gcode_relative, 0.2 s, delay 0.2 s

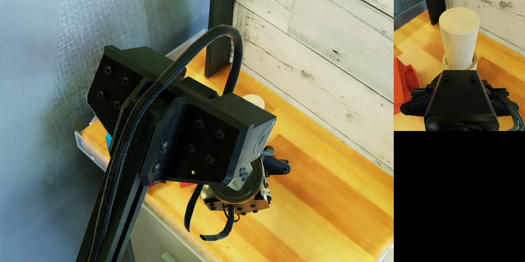R 353 135 37, 56 51 -65, 67 -75 -1, 29. Camera 23 -139 670, 39 44 -81, 74 -67 0

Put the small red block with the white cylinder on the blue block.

G91 G1 X5.3 Y4.5 Z14.6 A-0.4 B-0.6 C-0.9 S0.0
